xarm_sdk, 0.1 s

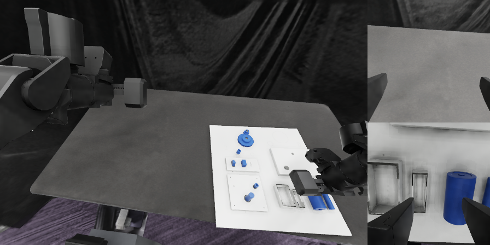R 223 -327 68, 1 0 -100, 10 -100 1, 44. L 352 241 290, 79 -2 -62, -1 -100 2, 86. Camera 43 40 553, 64 7 -77, 10 -99 0
right.set_servo_cartesian([223.4, -327.1, 68.3, 179.7, -0.4, 5.7])
right.set_gripper_position(432)
left.set_servo_cartesian([352.0, 240.7, 290.2, 177.9, -51.7, 0.9])
left.set_gripper_position(850)

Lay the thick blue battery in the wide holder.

right.set_servo_cartesian([215.6, -354.1, 66.0, 180.0, 0.1, 4.2])
right.set_gripper_position(434)
left.set_servo_cartesian([352.0, 240.7, 290.2, 178.0, -51.8, 0.9])
